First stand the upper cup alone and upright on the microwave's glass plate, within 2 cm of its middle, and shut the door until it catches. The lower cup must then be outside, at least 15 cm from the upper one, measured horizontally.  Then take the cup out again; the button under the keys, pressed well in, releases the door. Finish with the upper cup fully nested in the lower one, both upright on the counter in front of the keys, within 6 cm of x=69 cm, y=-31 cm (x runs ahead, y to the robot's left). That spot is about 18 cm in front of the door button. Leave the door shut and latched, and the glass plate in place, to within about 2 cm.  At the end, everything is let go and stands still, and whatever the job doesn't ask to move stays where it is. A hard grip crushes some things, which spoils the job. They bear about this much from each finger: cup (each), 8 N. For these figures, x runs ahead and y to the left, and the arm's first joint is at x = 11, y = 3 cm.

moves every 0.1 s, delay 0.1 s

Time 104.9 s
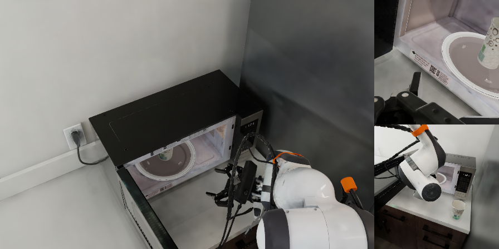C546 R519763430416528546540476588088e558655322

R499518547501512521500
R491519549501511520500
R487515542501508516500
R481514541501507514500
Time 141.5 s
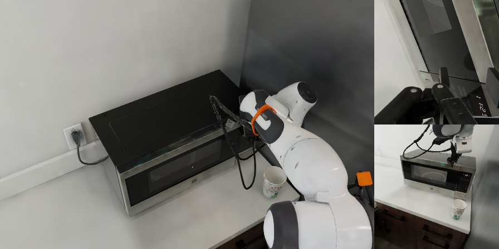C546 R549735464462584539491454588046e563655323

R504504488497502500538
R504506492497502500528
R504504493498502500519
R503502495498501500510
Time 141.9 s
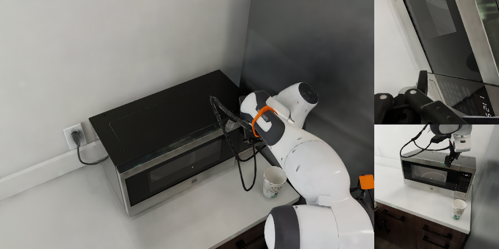C546 R549735462462584538491455589083e562654321

R503499496
R502498497
R501498497
R500499498
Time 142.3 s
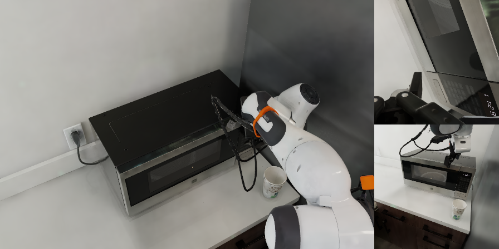C546 R550735461462584538492456590088e563654320

hold
hold
hold
hold
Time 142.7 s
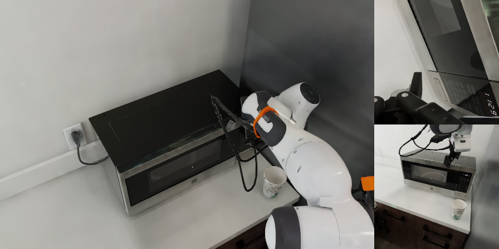C546 R550735461463585537492457590088e563654320

hold
hold
hold
hold
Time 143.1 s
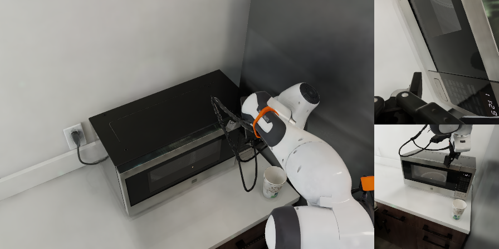C546 R550735461463585537492457590088e563654320

hold
hold
hold
hold
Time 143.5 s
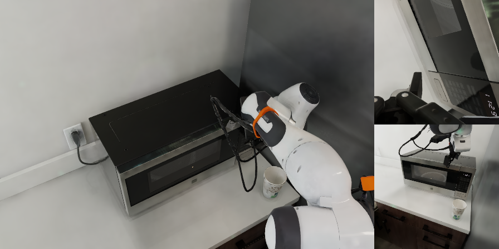C546 R550735461462585537492457590088e563654320

hold
hold
hold
hold
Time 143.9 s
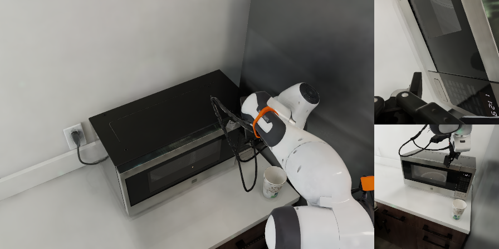C546 R550735461462585537492457590088e563654320

done
